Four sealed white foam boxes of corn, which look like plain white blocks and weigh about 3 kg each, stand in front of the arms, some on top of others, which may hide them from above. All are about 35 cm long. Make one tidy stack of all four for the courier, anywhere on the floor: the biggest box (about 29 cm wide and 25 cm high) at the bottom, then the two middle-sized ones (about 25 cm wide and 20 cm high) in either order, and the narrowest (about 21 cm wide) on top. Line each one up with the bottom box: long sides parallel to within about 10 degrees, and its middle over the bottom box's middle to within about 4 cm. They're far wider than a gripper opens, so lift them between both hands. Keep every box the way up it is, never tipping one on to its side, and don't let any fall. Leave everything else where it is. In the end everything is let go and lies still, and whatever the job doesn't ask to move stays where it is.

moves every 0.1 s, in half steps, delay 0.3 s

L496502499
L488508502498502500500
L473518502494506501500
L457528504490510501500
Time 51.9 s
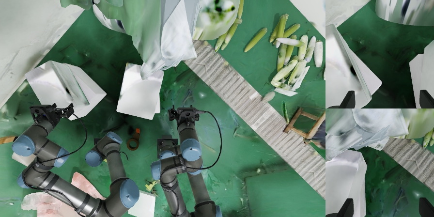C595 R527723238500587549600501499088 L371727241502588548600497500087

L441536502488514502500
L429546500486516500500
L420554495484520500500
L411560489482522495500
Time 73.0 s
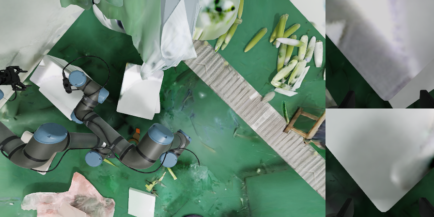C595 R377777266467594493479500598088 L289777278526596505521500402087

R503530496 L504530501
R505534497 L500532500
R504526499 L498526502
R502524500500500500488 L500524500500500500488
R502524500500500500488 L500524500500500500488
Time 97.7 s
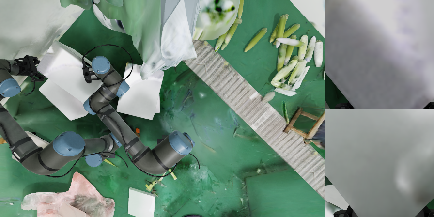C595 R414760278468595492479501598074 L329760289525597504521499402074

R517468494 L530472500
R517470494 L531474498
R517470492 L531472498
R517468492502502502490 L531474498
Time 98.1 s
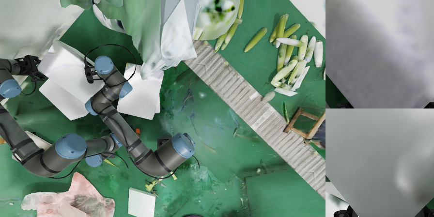C595 R418756278468594492480501598074 L333756289525597505521499402074

R517468492 L531472498
R517470492 L531474498502502498490
R519472493 L533474499
R519472493 L533474499
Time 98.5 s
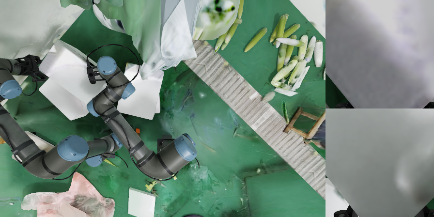C595 R422753277468594493480501598073 L337752289525597505521499402073

R519472493 L533474497
R517472492 L531474496
R515472492 L529478498
R513474492 L527480498
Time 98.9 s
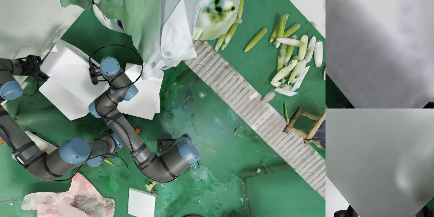C595 R427749276468594493481501598073 L341749288525597505520500402073

R509478493 L522482499500502500490
R507480495 L520484499
R503484496 L514488500
R499486496 L512494500
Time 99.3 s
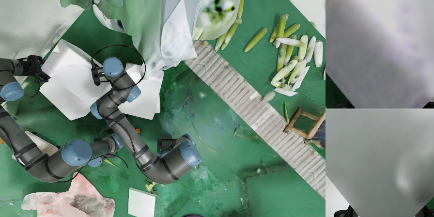C595 R430746274468595493481501598073 L345746287525597505520500402073

R496488497 L510494499
R494488497 L508494499
R494490497 L508494501
R494490497 L508494501
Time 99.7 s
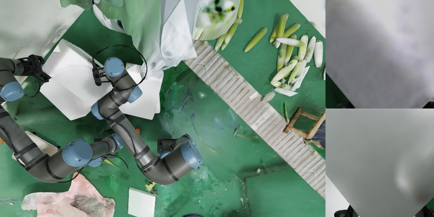C595 R431745274468594493481501598073 L346745287525597504519499402073

R494490497 L508494501
R494490499 L508496501
R494490499 L508496501
R494490497 L508496501
R494490497 L506496501
R494490497 L506496501
R494490499 L506496501
R494490499 L506496501
R494490499 L506496501
R496488497 L508494499
R498486498 L512492500
R503484496501500504490 L516490498
R505482495 L518488499
R509478493 L523484497
R511478492 L525482495
R516476490502502502490 L529478494
R518474488 L531478494502502498490
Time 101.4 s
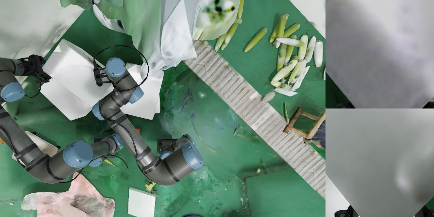C595 R433744274468594493481501598072 L348744287525597504519499402072

R520474489 L535478495
R521474491 L535478495
R522476489 L535478493
R520476489 L535478493
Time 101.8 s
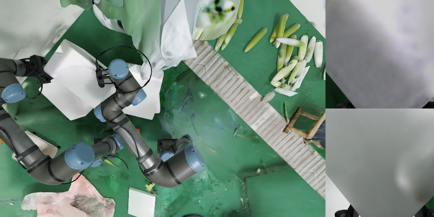C595 R437741272468594494483501598072 L352741285525597504519500402072

R520476489 L535478493500502500490
R520478489 L535480495
R520478487501500504490 L535480493
R520476487 L535480493502502498490
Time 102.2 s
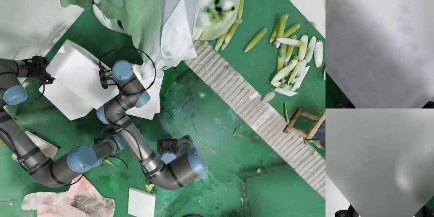C595 R442738270468594494483501598072 L357738284525597504518500402072

R520476487 L535482493
R522476487502502502490 L535482493
R522478487 L535482493
R522480487 L538482491500502498490
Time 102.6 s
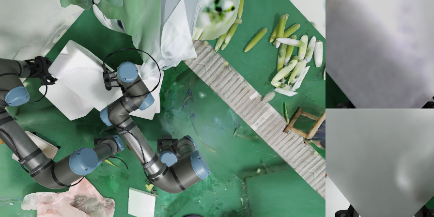C595 R447735268467594494483500599071 L362735283525597504517500402072

R522482489 L537484493
R522482487 L538484491
R522480487 L538482491502502500490
R522480487500500502490 L538482491
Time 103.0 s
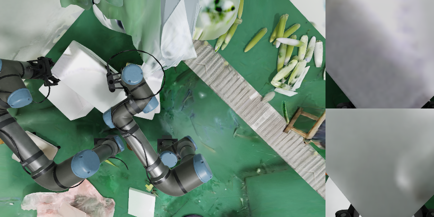C595 R452733266467594494484501599071 L367733282525597503517499401071

R522480487 L537484493
R522482487 L537484493500502498490
R522480487501502504490 L538484491
R522482487 L538484491
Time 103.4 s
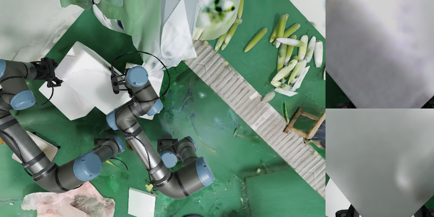C595 R457731264468595494485501599071 L372731280525597504516500401071

R522482487 L538484491502502498490
R522484487 L538486491
R522484485 L538488491
R522484485 L538486491
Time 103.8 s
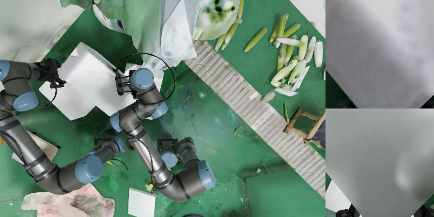C595 R462729262467594494486501599070 L377729279525597503515499401070

R522484485502502502490 L538486491500502498490
R522484487 L538486491
R522486487 L538488491
R522486487 L538488491502502498490
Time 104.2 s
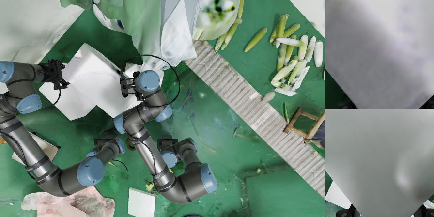C595 R467727260467594495486501599070 L382727277525597503514499401070

R514488490 L529490494
R511488492 L527490494
R511490493 L527490494
R511488492 L527490494
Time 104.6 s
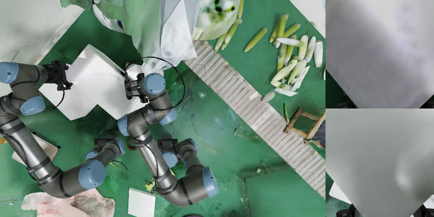C595 R472726258467594495487501599069 L387726276525597503514499401070

R511490492 L527490496500502498490
R509490491502502502490 L527490496
R511490492 L527490494
R507490493 L521494495
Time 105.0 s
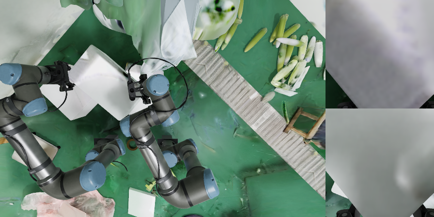C595 R475725257467594495487501599069 L390725275525597503513499401070

R507490495 L521494495
R505490495 L521494495502502500490
R507490495 L521492495
R505490495 L521492495
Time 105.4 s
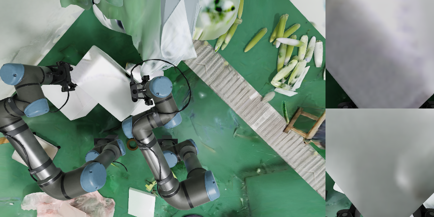C595 R477725256467594496488501599069 L393725275526597503513499401070

R503492496 L519492497
R501492496 L517492496
R501492496 L517494496
R501492496 L517494496
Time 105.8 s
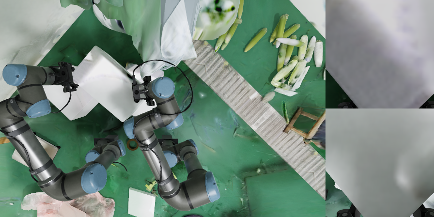C595 R480724255468594496488500599069 L395724274525597503512500401069

R501492496 L517494496
R499492496 L514494498
R499492496 L515494496
R499492496 L514494498
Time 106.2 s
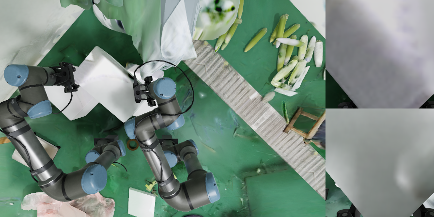C595 R481724255468595496488500599069 L396724274525597503512500401069

R499492496 L515494496
R496494497 L512494498
R496494497 L512494498
R499494496 L514494498500502498490
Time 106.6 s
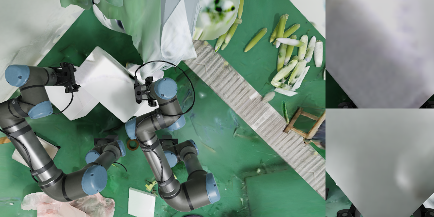C595 R482724254468595496489500599069 L397724273525597503512500401069

R499492496 L514494498
R499492496 L514494498
R496492497 L514496498
R498492498 L514496498
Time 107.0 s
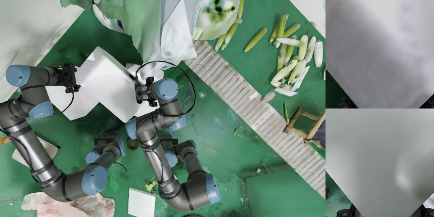C595 R483724254468595496489500599069 L398723273525597503512499401069

R496492497 L514494498
R496492497 L512494498
R494492497 L510494499
R494492499 L510496499
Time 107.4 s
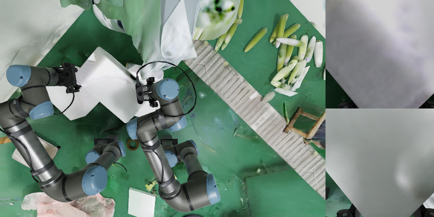C595 R483724254468595496489501599069 L398723273525597502512499401069

R492492499 L510496499
R492492499 L510496499
R492492499 L508496499
R492492499 L508496499
R492492499 L508496499
R492492499 L508496499
R492492499 L508496499
R492492499 L508496499
R492492499 L508496499
R492492499 L508496499
R496492497 L512494498
R498492498501500504490 L514494498
R503490494 L519494497
R505490493 L521492495
R511488492 L527492494
R515490492 L529492494500502498490
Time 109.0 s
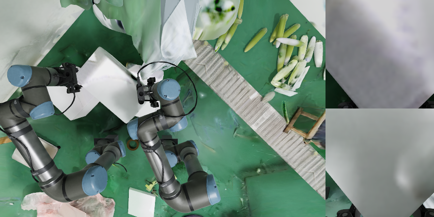C595 R484723253467594496489501599068 L399723273525597502512499401069

R520488491500502502490 L533490493
R522488489 L535488493
R524486487 L540490491
R526486490 L540488491502502498490
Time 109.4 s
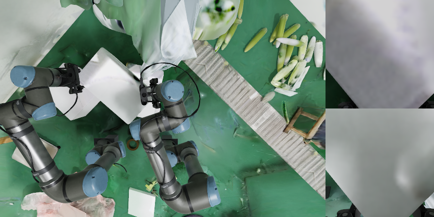C595 R488723252467594496489501599068 L403723272525597502511499401069

R526488490 L540488491
R526488490 L539490493
R524488489 L538490491
R524488489502502502490 L538490491502502498490
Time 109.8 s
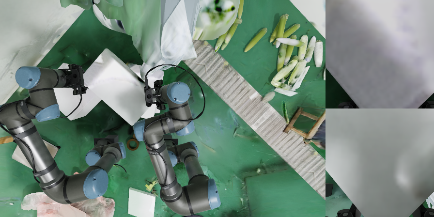C595 R493722250467594496490501600068 L409722270525597502511499401068

R524486489 L537488493
R526486490 L539488493
R526488490 L539488493
R526488490 L539490493
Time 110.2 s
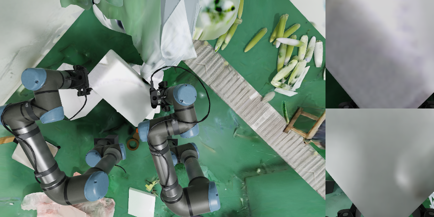C595 R499721248467594496491501600067 L414721269525597502510499400068

R523488491 L537488493502502498490
R525488491 L537490493
R525488491 L537488493
R525488491504502503490 L539488493
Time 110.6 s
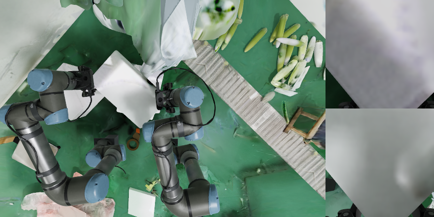C595 R505720247467594496491501600067 L420720268525597502510499400068

R513488494 L527490496
R511490493 L525492497
R513490496 L525492497500502498490
R515490496 L527492496
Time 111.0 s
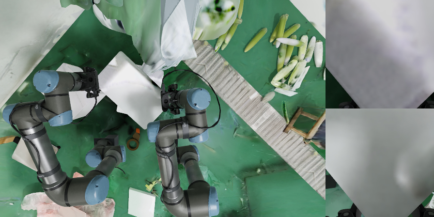C595 R510719245467594497492501600066 L425719267525597502509500400068

R513490496 L525492495
R512492498 L525494495
R512492498 L525492497
R508492499 L520494499
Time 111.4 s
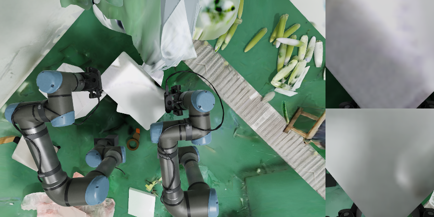C595 R513718244467594497492500600066 L428718267525597501508499400067

R506492499 L518494499
R507492497 L519494497
R507492497 L520494499
R506494499 L518494499
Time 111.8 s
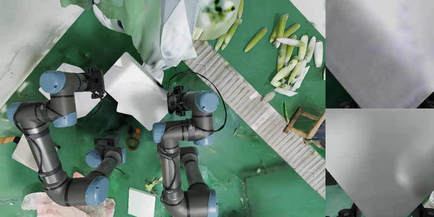C595 R516718244467594497492500600066 L431718266525597501508499400067

R506494499 L516494498
R502494500 L514494500
R502492500 L514494500
R502492500 L514494500
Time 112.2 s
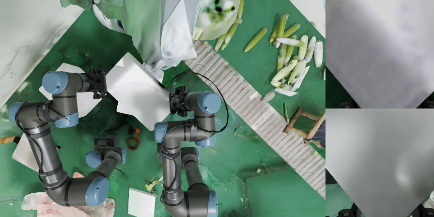C595 R518718243467594497492500600066 L433718266525597501508499400067

R502494498 L514494498
R500494500 L512494500
R500494500 L512496500
R500494500 L512496500
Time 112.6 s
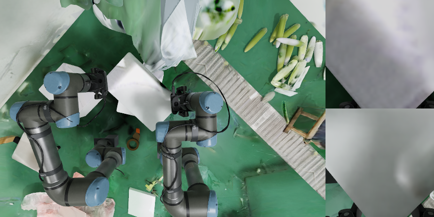C595 R519717243467594497492500600066 L434717266525597501508499400067

R500494498 L512496500
R498494500 L510496499
R498494500 L510494499
R500494500 L512494500
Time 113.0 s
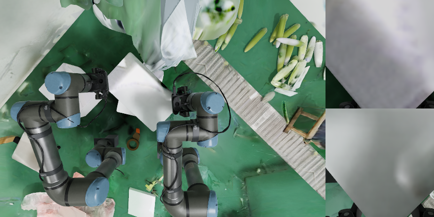C595 R520717243467594497493500600066 L435717265525597501508499400067

R500494500 L512494500
R500494500 L512496500
R500494500 L512496500
R500494500 L512496500502502498490
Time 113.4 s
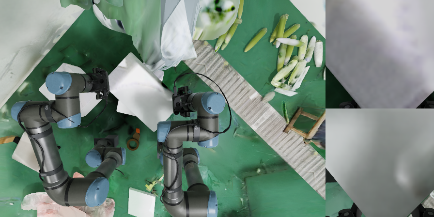C595 R521717243467594497493500600066 L436717265525597501508499400067

R500494500 L512494500
R498494500 L510494501
R496496499 L508494499
R494496501 L506496499
